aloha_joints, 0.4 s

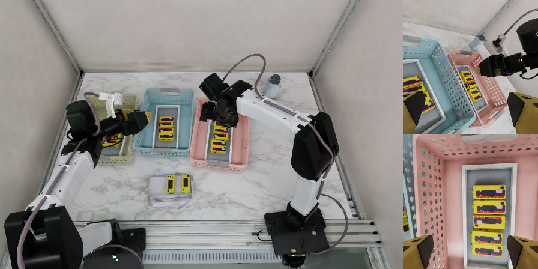R joints 36 107 91 -55 8 47, 366 -79 128, 34 5 -94, -22 -96 -14, 76. L joints 3 72 43 5 56 -18, 340 171 238, 53 -82 -22, -58 -54 61, 81. Camera -118 41 856, 50 -7 -86, -11 -99 1
[0.044, 1.258, 0.756, 0.093, 0.974, -0.320, 0.88, 0.631, 1.872, 1.583, -0.961, 0.147, 0.828, 0.82]

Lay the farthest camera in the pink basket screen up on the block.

[0.044, 1.258, 0.756, 0.093, 0.974, -0.320, 0.88, 0.540, 1.988, 1.570, -0.801, 0.205, 0.715, 0.82]
